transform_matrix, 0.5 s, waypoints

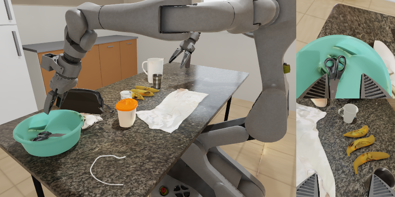R 486 -189 201, 27 54 -80, 96 -23 17, 90. L 613 604 159, 50 16 -85, 32 -95 1, 56. Camera -111 962 505, 53 -75 -40, -81 -58 0
right matrix: 0.094 0.957 0.273 0.486 0.810 -0.233 0.539 -0.189 0.580 0.171 -0.797 0.201; gripper: 0.090
left matrix: 0.809 0.316 0.496 0.613 0.276 -0.949 0.155 0.604 0.520 0.011 -0.854 0.159; gripper: 0.056

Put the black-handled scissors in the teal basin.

right matrix: 0.095 0.957 0.273 0.486 0.809 -0.234 0.539 -0.189 0.580 0.169 -0.797 0.201; gripper: 0.091
left matrix: 0.811 0.317 0.493 0.611 0.270 -0.948 0.165 0.608 0.519 -0.001 -0.854 0.157; gripper: 0.058
